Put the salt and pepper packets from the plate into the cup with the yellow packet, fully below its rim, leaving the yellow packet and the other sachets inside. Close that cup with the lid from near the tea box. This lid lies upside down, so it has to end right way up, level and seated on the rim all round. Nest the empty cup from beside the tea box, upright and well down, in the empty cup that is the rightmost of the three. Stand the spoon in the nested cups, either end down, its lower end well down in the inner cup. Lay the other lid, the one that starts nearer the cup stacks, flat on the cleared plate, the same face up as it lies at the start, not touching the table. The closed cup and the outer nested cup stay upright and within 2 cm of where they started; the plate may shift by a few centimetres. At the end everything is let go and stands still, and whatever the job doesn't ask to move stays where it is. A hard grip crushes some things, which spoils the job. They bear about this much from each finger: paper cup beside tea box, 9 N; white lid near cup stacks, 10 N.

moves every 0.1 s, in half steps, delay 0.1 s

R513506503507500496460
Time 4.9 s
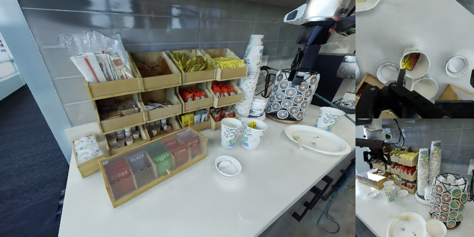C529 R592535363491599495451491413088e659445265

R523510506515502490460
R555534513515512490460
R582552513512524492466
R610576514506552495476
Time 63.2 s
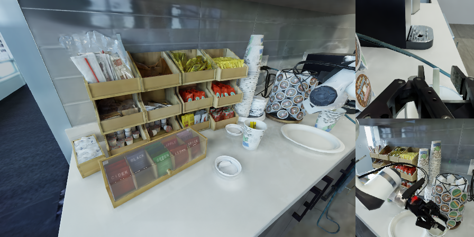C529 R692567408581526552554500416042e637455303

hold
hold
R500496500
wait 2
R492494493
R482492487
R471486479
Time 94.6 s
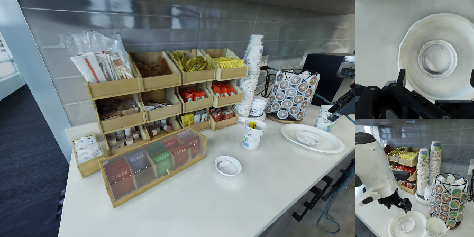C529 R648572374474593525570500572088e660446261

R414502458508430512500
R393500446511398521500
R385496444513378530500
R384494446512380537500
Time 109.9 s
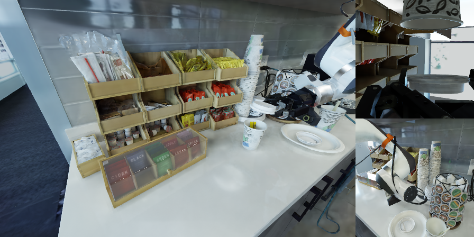C529 R582562373404524487513500401085e621460302

R506548513500494500490
R500528504
R499514503
R499506503
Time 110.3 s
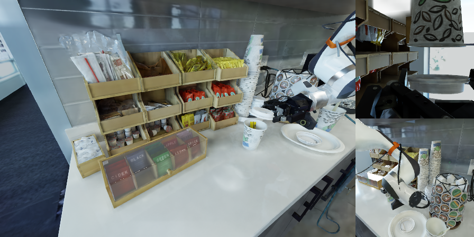C529 R583568375404526486514500401085e616466308

R501506502
R502506499
R502508499
R502508499
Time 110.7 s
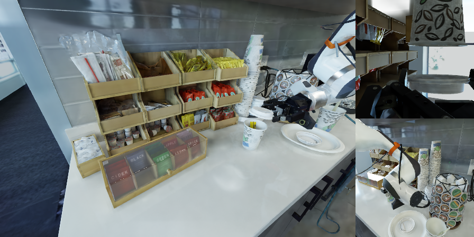C529 R583568375404525485515500401085e616466309

R500506500
hold
hold
hold
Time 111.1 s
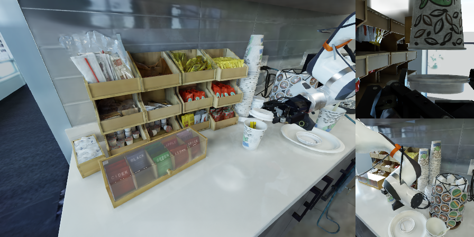C529 R583569375404524485516500401085e615468310

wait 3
R503508501
R504520500
R507530501
R507538501
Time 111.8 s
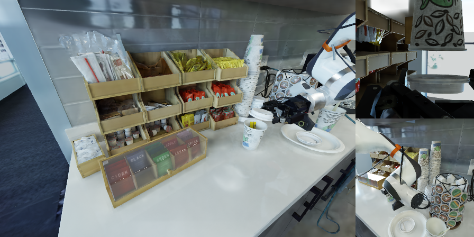C529 R583569376404524485516500401085e615468311

R505538502
R503536501
R501530502
R499528503
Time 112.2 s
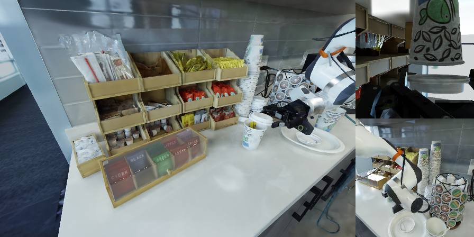C529 R584575375404524485515500401085e614471314

R494520501
R491512500
R486508498
R484504499
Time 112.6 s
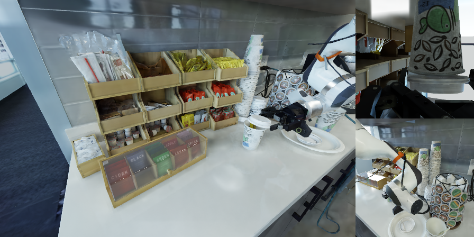C529 R583577375404524485516500401085e613473315

R483504497
R483506497500500496490
R485508496501500488490
R486512498501500484490
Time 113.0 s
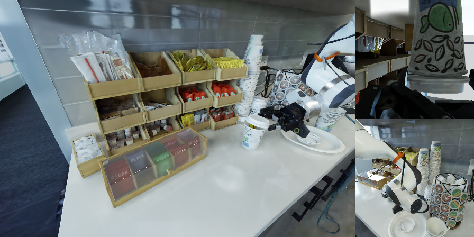C529 R581577375404523485516500401085e612473314

R488512499501500479490
R492508497500502478490
R495506498500502478490
R497508495501502475490
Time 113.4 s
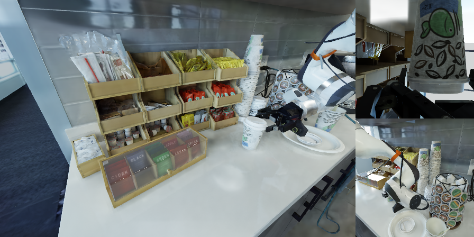C529 R579579376406530484517501401085e610472312

R500510491501502475490
R503512487499502476490
R504510487499504480490
R506508486497504486490
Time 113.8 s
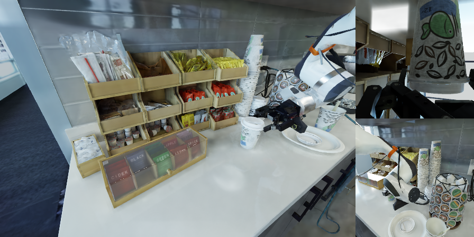C529 R578580377409538485517502402085e609470308

R508508485497504490490
R509508487497502490490
R509508487498502492490
R509506487498502492490
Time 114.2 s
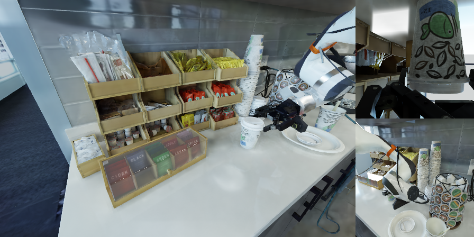C529 R578580377409540485517502401085e609469307

R507506487498502492490
R508506489497502495490
R506508490
R505508493
